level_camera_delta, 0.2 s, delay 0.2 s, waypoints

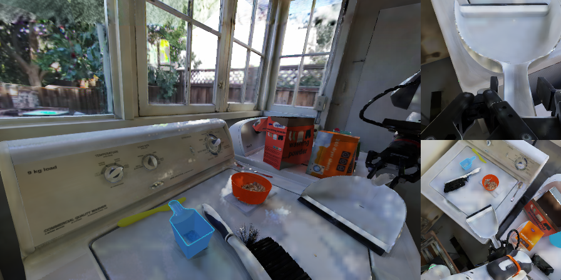R 544 222 468, -66 67 -33, -45 0 89, 51. Camera 339, 2 27 96, 100 -7 0

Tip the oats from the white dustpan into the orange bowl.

R501460499500500500499
